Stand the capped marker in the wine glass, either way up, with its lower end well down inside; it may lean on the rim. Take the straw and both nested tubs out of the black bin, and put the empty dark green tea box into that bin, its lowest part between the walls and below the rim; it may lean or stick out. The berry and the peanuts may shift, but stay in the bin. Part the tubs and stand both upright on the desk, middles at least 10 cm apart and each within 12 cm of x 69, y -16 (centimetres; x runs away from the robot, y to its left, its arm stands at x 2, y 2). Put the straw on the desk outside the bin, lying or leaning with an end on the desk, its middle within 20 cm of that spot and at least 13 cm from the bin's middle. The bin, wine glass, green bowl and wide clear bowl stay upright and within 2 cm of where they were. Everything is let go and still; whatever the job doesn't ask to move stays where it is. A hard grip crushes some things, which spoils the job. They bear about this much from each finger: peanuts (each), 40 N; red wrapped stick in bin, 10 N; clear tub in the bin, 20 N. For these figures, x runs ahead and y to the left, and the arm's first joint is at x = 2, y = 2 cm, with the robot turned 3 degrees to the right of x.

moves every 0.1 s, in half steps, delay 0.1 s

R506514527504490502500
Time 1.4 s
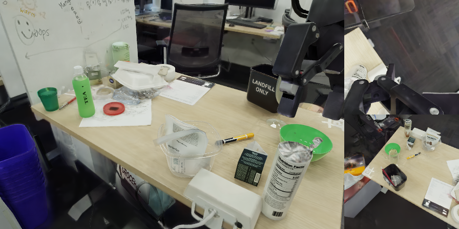C533 R544541310485593467410474465090e647440266

R513528552507478503500
R519540574508470504500
R520548590509466506500
R520550598511466505500
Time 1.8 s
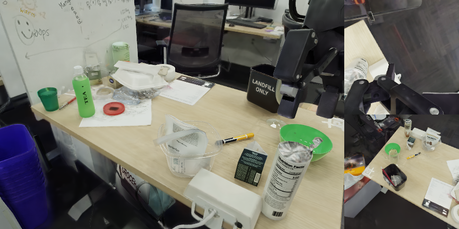C533 R547545317487594469415473454090e645439270

R517548597511464505500
R517548597511464505500
R516548595512462507500
R516546595512464507500
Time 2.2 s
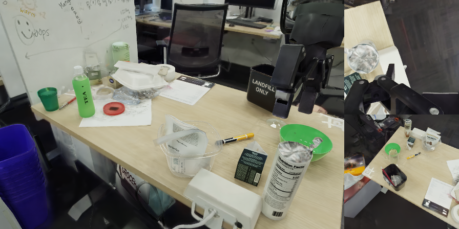C533 R549551328490595471424473441090e639438275

R519548596512464507500
R519546596513462505500
R519546596513462505500
R519546596513462505500
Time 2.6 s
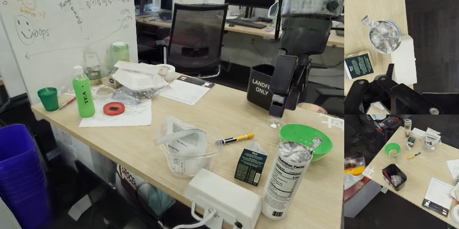C533 R552558341491596474436474427090e634438282

R519548596511462505500
R519548596511462505500
R520548598511462505500
R519548600513462505500
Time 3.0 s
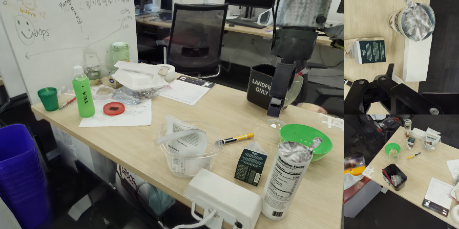C533 R555565353493597477451477416090e628439290

R520548598513464505500
R520548598513464505500
R520548598513462505500
R520546598512462504500
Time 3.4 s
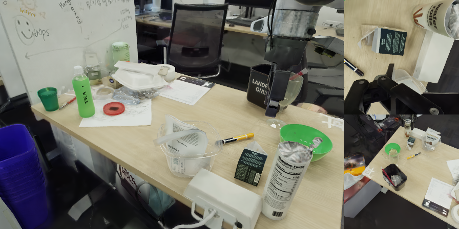C533 R559572367493598482470481407090e622442298

R520546598512462504500
R521548599513462505500
R520548598513462505500
R521548599513462505500
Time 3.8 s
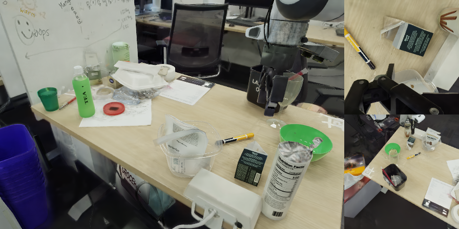C533 R561578378494599485485484402090e618445305

R521548599512462507500
R520546598512462507500
R518548599512462507500
R517548597512464507500
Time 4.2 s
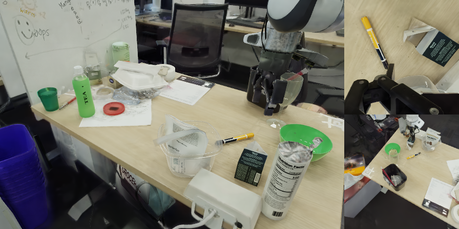C533 R566586393494599489506490401090e614450315

R513546590512466507500
R505534569509474506500
R501528559508476504500
R499522552506480506500
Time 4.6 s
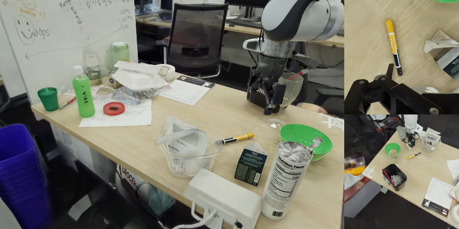C533 R568591403493599492519494402090e612454322

R499520549506480506500
R501518545506484506500
R502516539506486506500
R501512533506488506500
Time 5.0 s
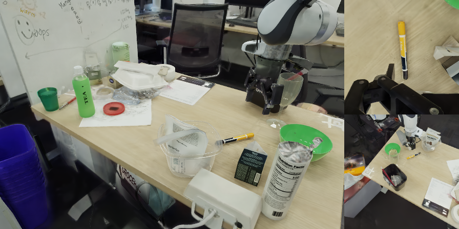C533 R569594408493600493528496404090e611457326

R500510529506490506500
R499508527506490506500
R501508526505490504500
R500508524503492505500
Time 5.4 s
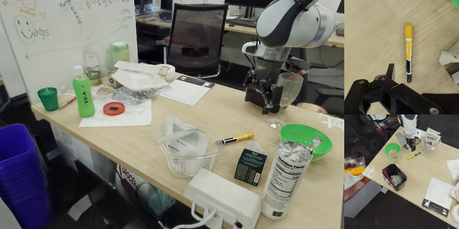C533 R570596412492600495532497405090e611459328

R499506520503494505500
R498504516503496505500
R496500512
R496498508
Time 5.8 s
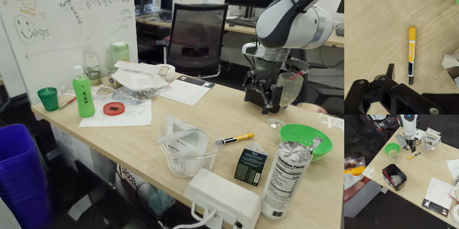C533 R570597413492600495534498406090e611460329

R496498508
R496498508
R497500507
R499500503
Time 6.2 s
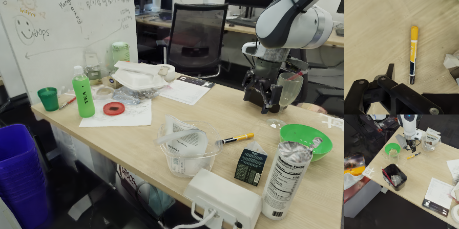C533 R570597414491600496535499406090e612460330

hold
hold
hold
hold
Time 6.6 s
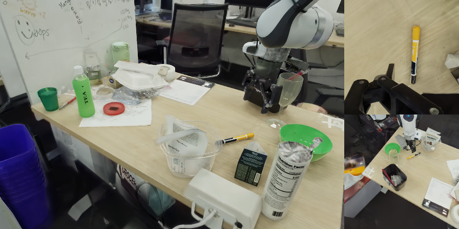C533 R570597415490599496535500406090e612461330

hold
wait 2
R500530500499500498476
R497560502499500498476
R497572502499500498479
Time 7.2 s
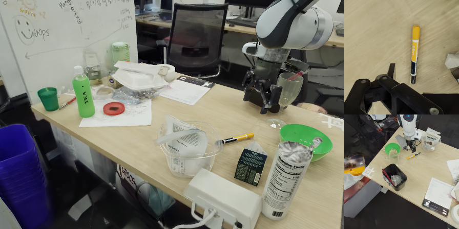C533 R570598414490599496535500406082e612461331

R494586506500500500469
R492590510500500500479
R492576513500500500480
R490570514500500500484
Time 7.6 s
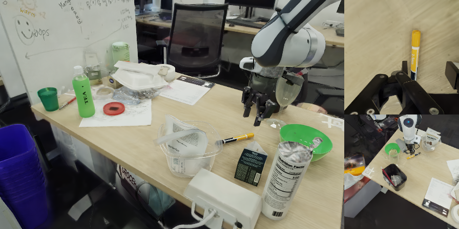C533 R570612413491599496535499406046e609468336

R490560514500500500494
R489552512501500502495
R491538511
R491532511
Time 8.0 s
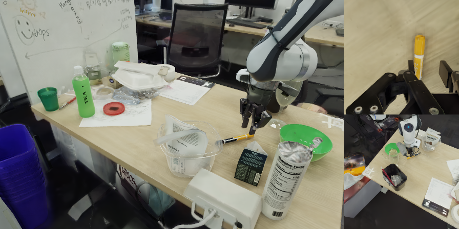C533 R569620414491600496535499406040e607473339

R492526510
R492522510
R493522507
R493520507
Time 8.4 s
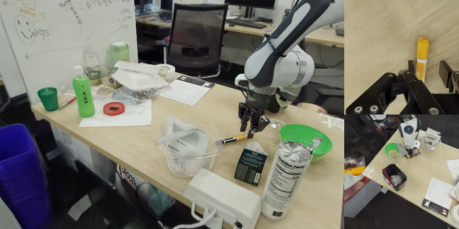C533 R569624414491600496535500406040e606476341

R493520507
R494520506
R494516506
R494510506
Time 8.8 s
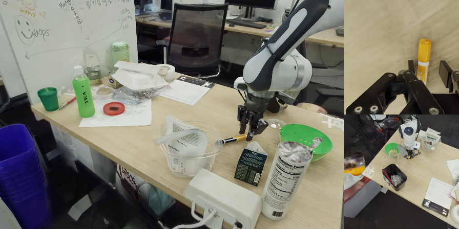C533 R568627414491600496535500406040e606478342

R496504508
R496500508
R496500508
R498500504
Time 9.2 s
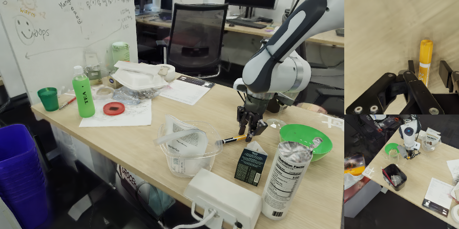C533 R568627415491599497535500406040e606479343

hold
hold
hold
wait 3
R499500498497500499463
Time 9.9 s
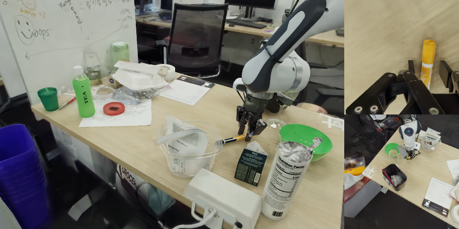C533 R568628415490599497535500406040e606479343

R499500498497500499463
R501500497497500499466
R501500497499500498476
R502500499500500500486
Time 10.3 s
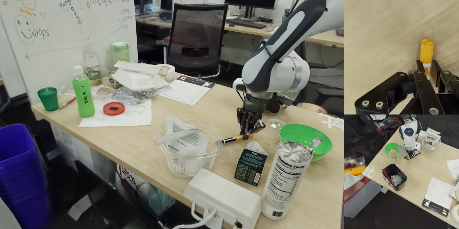C533 R567628415490599496535500406015e606479343

R502500499500500500488
R502500499500500500488
R502500499500500500488
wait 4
R502454499
R503410501501500497490
R516370506504504485490
R533344509508506473490
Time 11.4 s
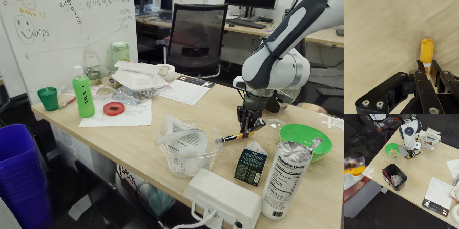C533 R567622417491599496535500406015e606475340

R548340511512508461490
R555348506515510454490
R558360504517512450490
R562368506519514449490
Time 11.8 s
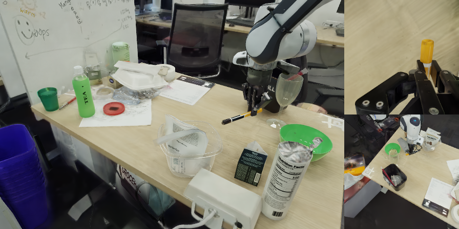C533 R574600421510599501532498405015e604466331

R563370511521514449490
R561368519521514449490
R559366523523514448490
R557364527524514450490
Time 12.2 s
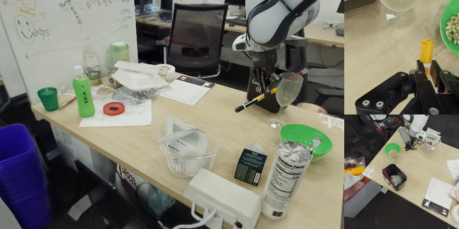C533 R582585422532594506528497404015e602461324

R554364531524514450490
R553364532524512450490
R551368533526512449490
R550372534526512449490
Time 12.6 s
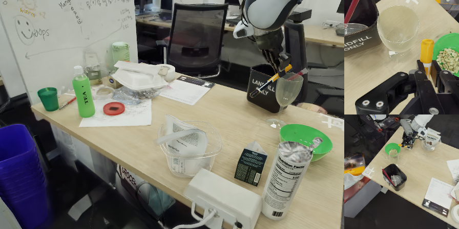C533 R591567426555583511522498403015e600459320

R548384535526512449490
R548396540528510448490
R546416544529510447490
R545430545528510445490
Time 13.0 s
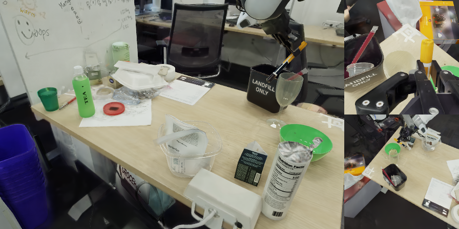C533 R600551429574566513517501401015e597460318

R541446543528508448490
R532458541525506452490
R523464538524506457490
R510470529520502469490
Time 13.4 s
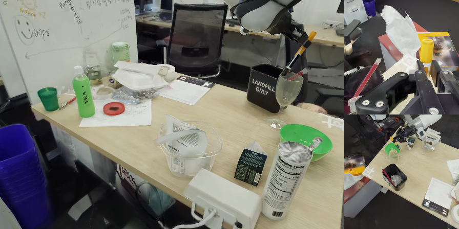C533 R608546432587547513513504401015e592466321

R505468528521502474490
R502468525520500477490
R504466524520500477490
R503466522519500478490
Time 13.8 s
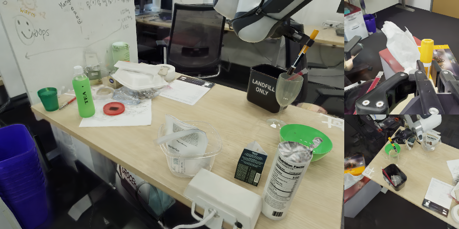C533 R612545435592536513511506401015e588471323

R505468521518500476490
R503468522518500476490
R496472519517498482490
R490474517517496486490
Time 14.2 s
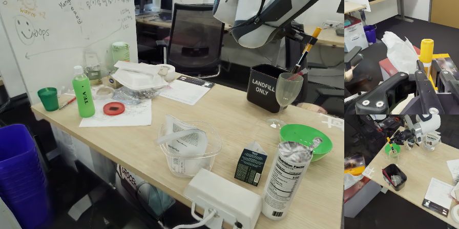C533 R614544436595529512510507401015e586474324

R487474513515496490490
R486472512513496491490
R486472512514496493490
R486474512514496493490
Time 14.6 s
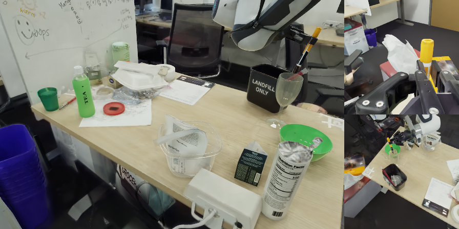C533 R615543437595527512510508401015e585475325

R488480508510496493490
R491488504507498496490
R497496502
hold
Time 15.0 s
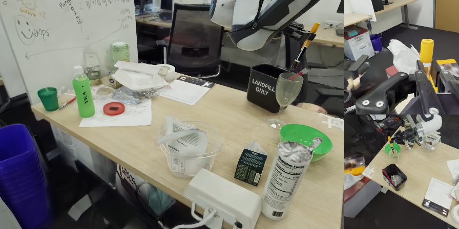C533 R613540438596524515512513402015e585476324

R504500502
hold
hold
hold
